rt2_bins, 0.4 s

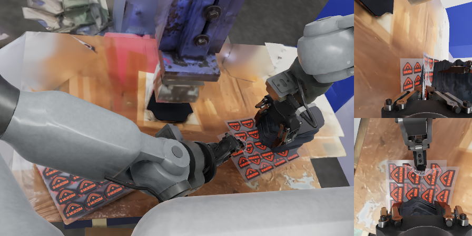R 367 -243 61, 5 -13 -99, 94 35 0, 61. L 352 -187 42, 40 -79 -46, 12 -45 88, 8. Camera -6 192 714, 52 -29 -81, -16 -96 24

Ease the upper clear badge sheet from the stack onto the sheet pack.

0 128 128 128 128 128 128 84 129 124 138 128 128 128 255
